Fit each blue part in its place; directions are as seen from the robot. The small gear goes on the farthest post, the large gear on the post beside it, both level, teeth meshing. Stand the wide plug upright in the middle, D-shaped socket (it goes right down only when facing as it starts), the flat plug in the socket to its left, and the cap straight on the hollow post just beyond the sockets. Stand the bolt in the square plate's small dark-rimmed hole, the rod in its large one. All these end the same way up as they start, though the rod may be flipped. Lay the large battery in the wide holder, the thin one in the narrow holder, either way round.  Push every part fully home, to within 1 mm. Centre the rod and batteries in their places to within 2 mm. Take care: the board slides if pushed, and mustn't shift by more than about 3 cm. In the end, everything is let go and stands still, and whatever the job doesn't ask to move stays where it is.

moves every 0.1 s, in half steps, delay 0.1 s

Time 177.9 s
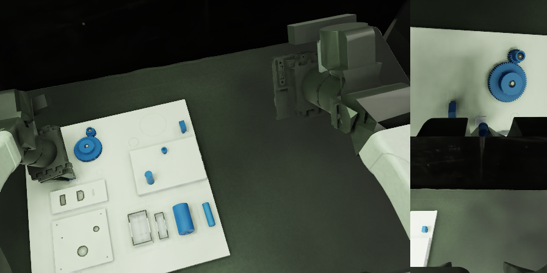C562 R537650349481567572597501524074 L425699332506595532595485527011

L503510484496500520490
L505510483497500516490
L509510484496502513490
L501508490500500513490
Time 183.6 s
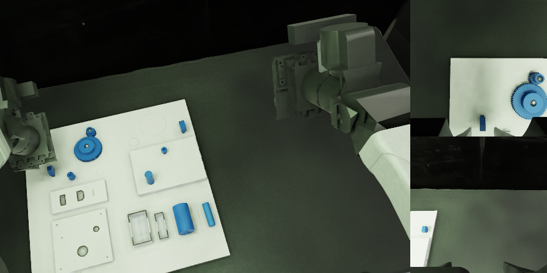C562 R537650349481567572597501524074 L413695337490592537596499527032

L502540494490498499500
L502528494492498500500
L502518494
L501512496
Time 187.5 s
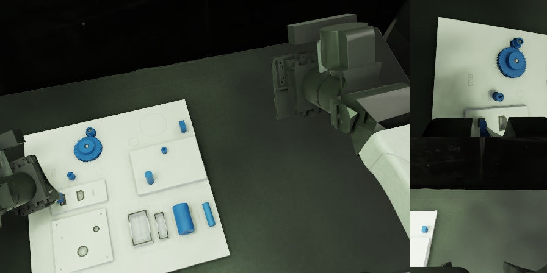C562 R537650349481567572597501524074 L421697320511583554593472525007

L499494502
L499494502
L499494502
L499496502
L499496502
L499496502
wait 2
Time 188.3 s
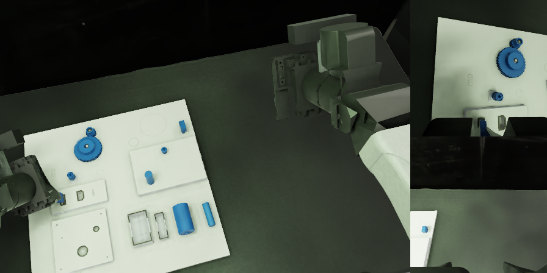C562 R537650349481567572597501524074 L421696320511583555593471525007

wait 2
L500502500
L501504498
L501508496496500499493
L502514494
L502512494
L502512494
L502512494
L502512494
L502512494
L502512494
L502512494
L502512494
L501510496
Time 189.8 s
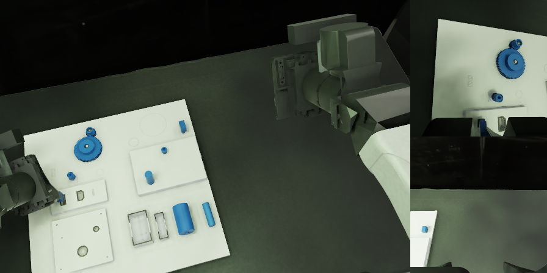C562 R537650349481567572597501524074 L421697320511583555593471525007

L501508496
L501504498
hold
hold
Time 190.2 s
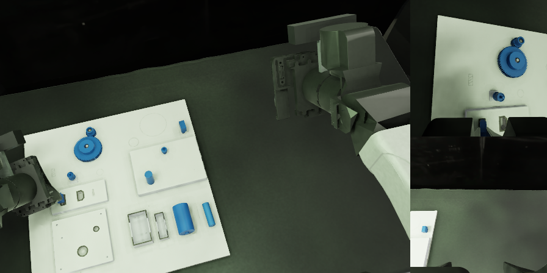C562 R537650349481567572597501524074 L421698319511583554592471525007

L495508482493498504493
L489514467488496507493
L487514469487496509493
L487516469486496510493
L486516471483496514493
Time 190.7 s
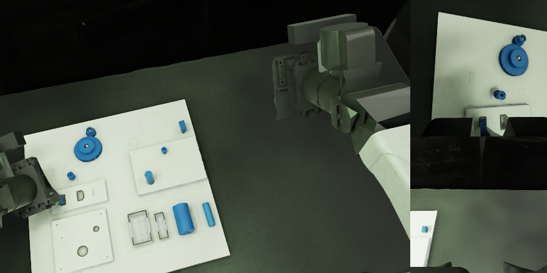C562 R537650349481567572597501524074 L421698319511584553592472526007

L486518471480498517493
L486518471475498522493
L485518473472498525493
L483518474471498527493
L483518474471500527493
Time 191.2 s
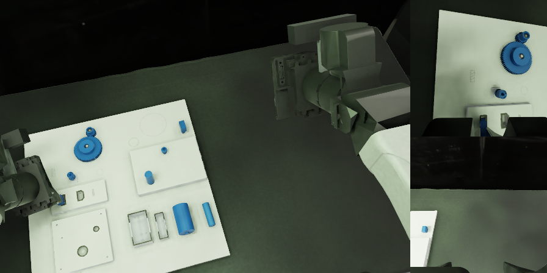C562 R537650349481567572597501524074 L421698318506588547594479527007

L483518474473500527493
L484518476473500527493
L484516476473500527493
L484516478473500525493
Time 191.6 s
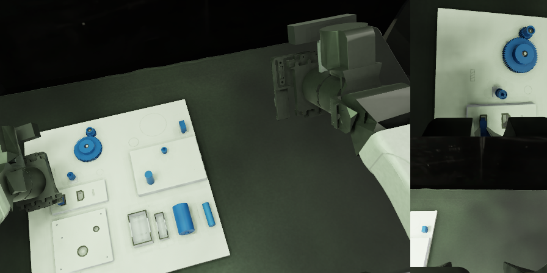C562 R537650349481567572597501524074 L421698319500591541596488527007

L485516481476500524493
L486514483478500523493
L492514498487500517493
L496514511495500509493
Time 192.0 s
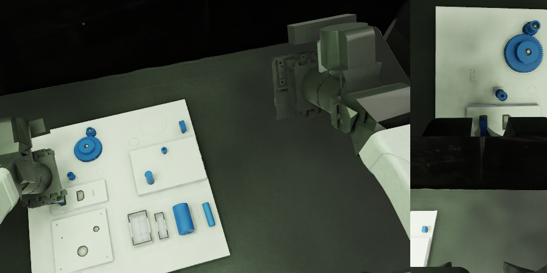C562 R537650349481567572597501524074 L422699319494594535596496526007

L497512510498500508493
L497508503496500505493
L497508503496502505493
L497508503496502505493
L497508503496502505493
L497508503496502505493
L497508503496502505493
L497508503496502505493
L497508503496502505493
L497506503498502506493
L499484502499500504493
L500462500500500500493
L498462506516498488493
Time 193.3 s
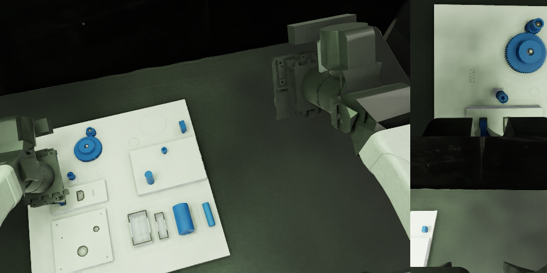C562 R537650349481567572597501524074 L422699319494594533596496527007

L495464509532498476493
L498474506542498467493
L500476508547498462493
L501478509535500475493
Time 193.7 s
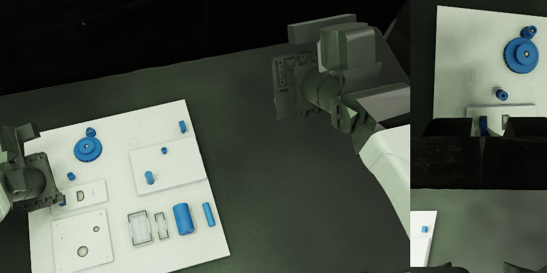C562 R537650349481567572597501524074 L421699318508587548593476528007

L504480507521502486493
L503480509514502496493
L501480509511502499493
L501480509511502499493
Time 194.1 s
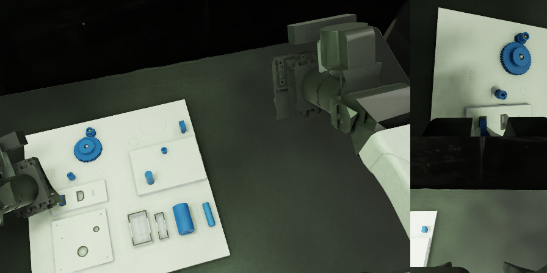C562 R537650349481567572597501524074 L421699318511585551592472527007

L501480509511502499493
L501480509511502499493
L501482509509502499493
L501482509508502500493
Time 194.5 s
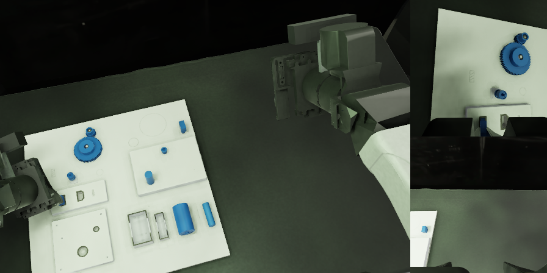C562 R537650349481567572597501524074 L421699318511585552592472527007

L501482509506502500493
L501482509506502500493
L501484509506502500493
L502490507
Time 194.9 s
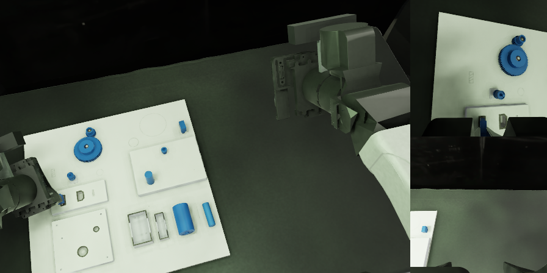C562 R537650349481567572597501524074 L422696319512582555592470525007

L498504501
L496506501
L496506501
L496506501
L496506501
L494506500
L496506501
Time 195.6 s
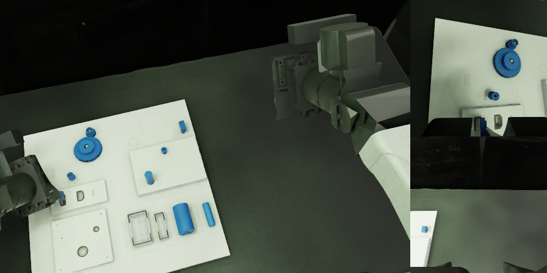C562 R537650349481567572597501524074 L422695320512582556592470525007

L498506499
L498504499
hold
hold
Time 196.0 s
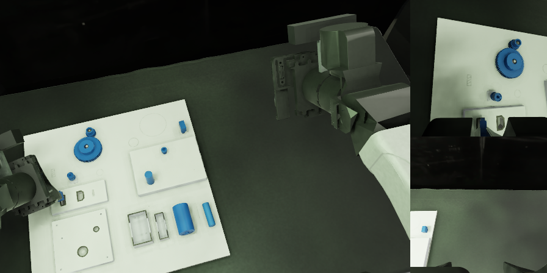C562 R537650349481567572597501524074 L421696320511583555592471525007

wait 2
L499500496
L499498491498498501493
L500502492
L500504494496498501493
L499506496
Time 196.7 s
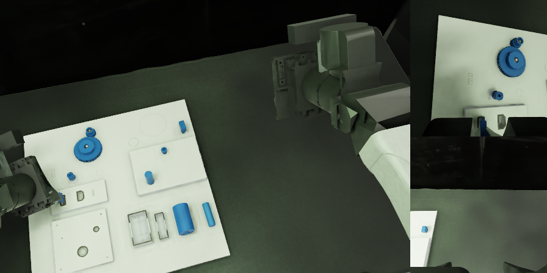C562 R537650349481567572597501524074 L421697319511584554592471526007

L499510496
L501508496
L501506496
L501504496
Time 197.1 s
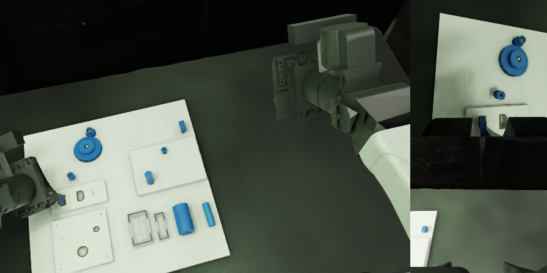C562 R537650349481567572597501524074 L421697319510584553592472527007

L501504496
L501504496
L501504496
L501504496
L501504496
L501506496
L504506495
L504506495
L502504494
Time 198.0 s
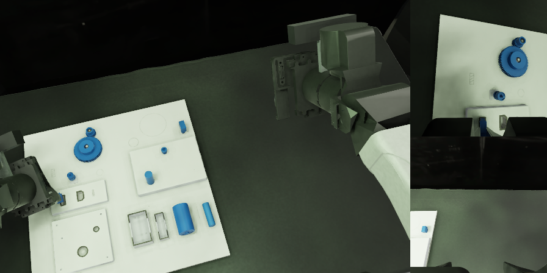C562 R537650349481567572597501524074 L421697319510584553592472527007

hold
hold
hold
L502502499
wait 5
L500502500
L502504501
hold
hold
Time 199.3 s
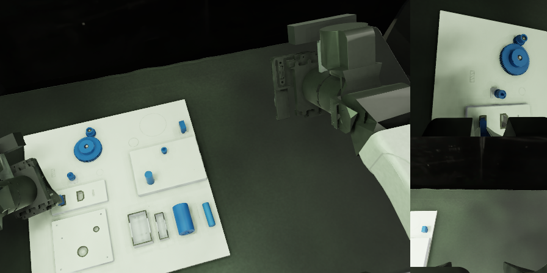C562 R537650349481567572597501524074 L421698318510584553592471527007

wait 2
L494508486493498504493
L488514469488498507493
L489516467483498507493
L490520464481498509493
L491518468478500512493
L490520465471500514493
L489520467466502517493
L488522471463504518493
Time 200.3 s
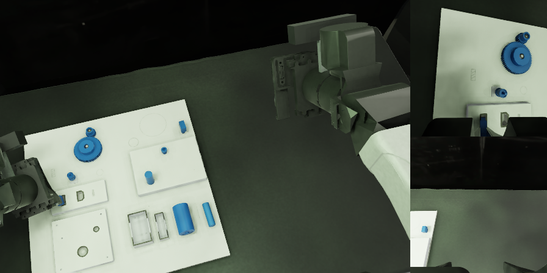C562 R537650349481567572597501524074 L421698318508587548592475529007

L488522471463504520493
L488520471464506521493
L487520473464506522493
L487520473464508521493
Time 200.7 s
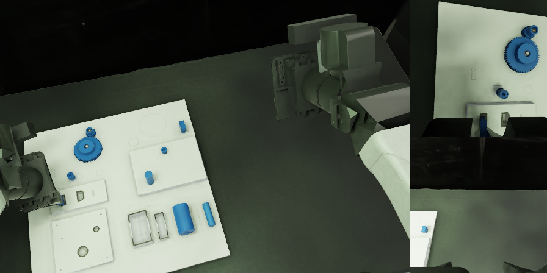C562 R537650349481567572597501524074 L421698318503593537594485530007

L489518476464508521493
L488518478467508519493
L489516482469508518493
L490516484472508517493
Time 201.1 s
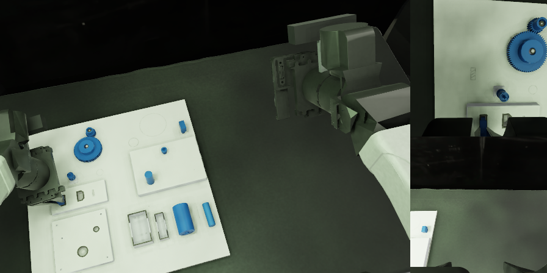C562 R537650349481567572597501524074 L422698319498597525596495528007

L496514501482506511493
L502512515494506505493
L500506513497504503493
L502504507
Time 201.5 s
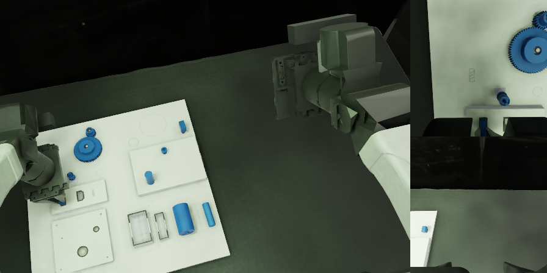C562 R537650349481567572597501524074 L422699319496598521596498528007

L500504506
L500504506
L500504506
L500504506
L500504506
L500502506
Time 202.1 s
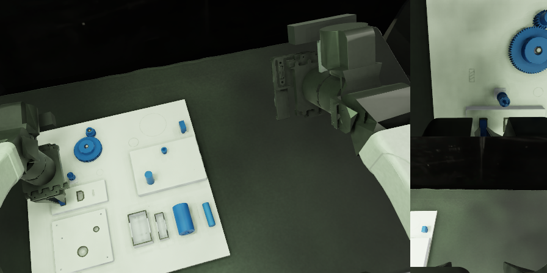C562 R537650349481567572597501524074 L422700319496598520596499527007

L500502506
L500502506
L501500504500502500527
L502496501500500500527
L500454508514500502523
L499408518530500505500
L514402523526500504500
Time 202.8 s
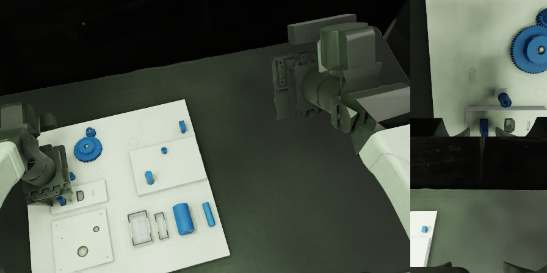C562 R537650349481567572597501524074 L421696319494597524596499527034

L528412523516500501500
L552444535509500499500
L567460548509498499500
L585472564511496499500
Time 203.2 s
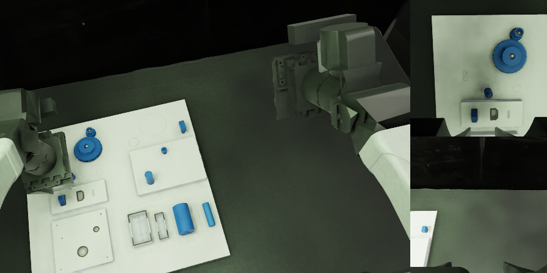C562 R537650349481567572597501524074 L428688324494596528597499525034

L598480570512492502500
L610484579518490501500
L617482588524488503500
L619482597529486502500
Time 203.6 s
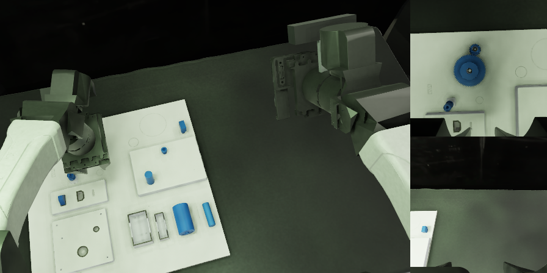C562 R537650349481567572597501524074 L446688335492594533597500524034

L618480599531486501500
L611482595531486501500
L605482588529486502500
L594484581527486502500
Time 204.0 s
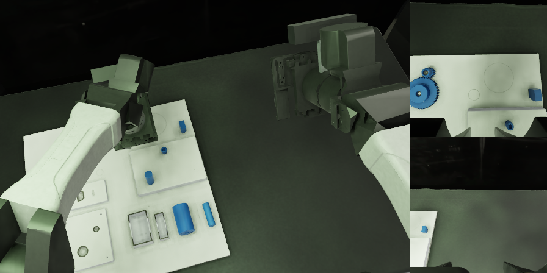C562 R537650349481567572597501524074 L466688350489588545597499526034

L585486576527488502500
L572490566523490501500
L564492559521490500500
L549500546517492499500
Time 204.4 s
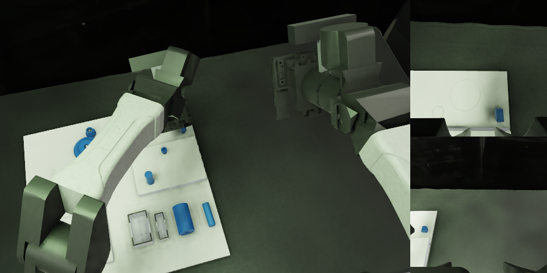C562 R537650349481567572597501524074 L480691361485583554596499529034

L535506536515494498500
L520506523509496497500
L512502514507496496500
L509494511506498495500
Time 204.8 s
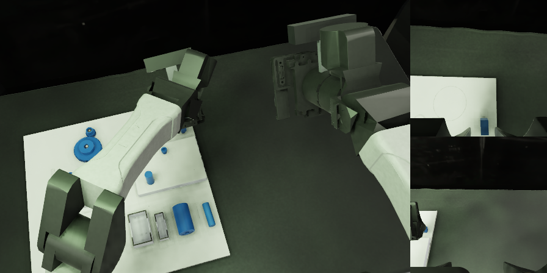C562 R537650349481567572597501524074 L483694363483581557595499530034

L508492509505498497500
L507494504
L507494504
L510494503
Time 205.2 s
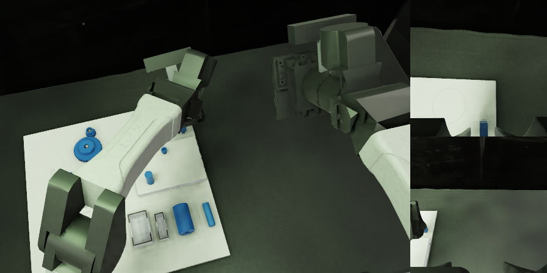C562 R537650349481567572597501524074 L483693364483580557595498531034

L510494503
L510494503
L508494502
L505494504
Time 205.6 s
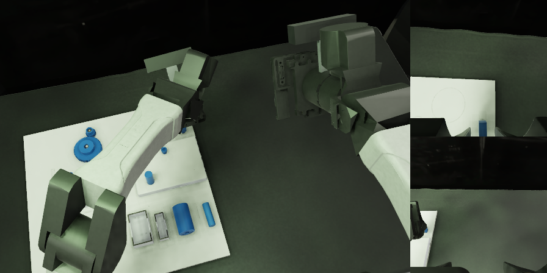C562 R537650349481567572597501524074 L483693364483580558595498531034

L503494503
L503494503
L503494503
L501496502
hold
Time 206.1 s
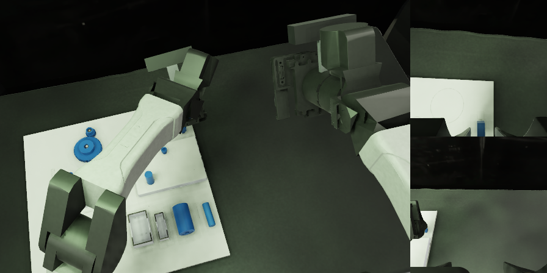C562 R537650349481567572597501524074 L484692364483579558595497531034

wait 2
L499518496496502501500
L500536494493500502500
L498544493491500501500
L497546491489500503500
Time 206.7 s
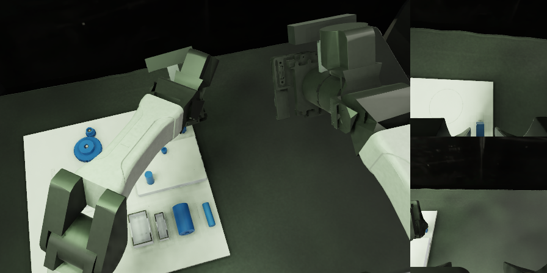C562 R537650349481567572597501524074 L484695364483580557595498531034

L499532491491500501500
L498520493
L497508495
L497506495
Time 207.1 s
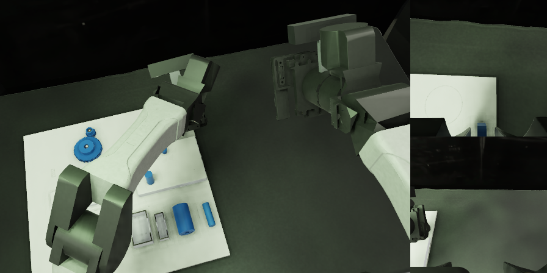C562 R537650349481567572597501524074 L484699364482582555595499531034

L497506495
L497506495
L497506495
L497506495
L497504495
L497504495
L497504497
L497504497
L497504497
L497504497
L497504497
L497504497
L497504497
L497504497
L497504497
L497504497
L499504498
hold
